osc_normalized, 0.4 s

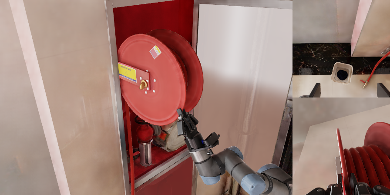R 317 -183 1567, 52 6 85, 23 -97 -8, 17. L 366 344 1039, 45 -1 -89, -2 -100 0, 87. Camera -286 477 2069, 70 -56 -44, -64 -77 -4

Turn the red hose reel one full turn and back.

[0.074, 0.007, -0.145, 0.003, -0.019, 0.001, 0.81, 0.000, 0.000, 0.000, 0.000, 0.000, 0.000, -1.00]
